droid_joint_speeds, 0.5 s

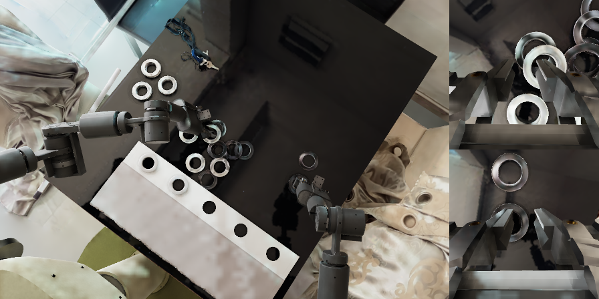R joints -27 66 36 -67 50 80 21, 611 -304 51, 35 6 -94, 18 -98 0, 28. L joints -135 -103 142 -62 -22 80 -16, 588 86 33, 28 -20 -94, -59 -80 0, 29. Camera 365 -145 1202, 16 11 -98, 58 -82 0

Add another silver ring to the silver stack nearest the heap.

[0.00, 0.00, 0.00, 0.00, 0.00, 0.00, 0.00, 0.60, -0.04, 0.04, 0.11, 0.04, -0.09, -0.08, -0.05, 0.61]
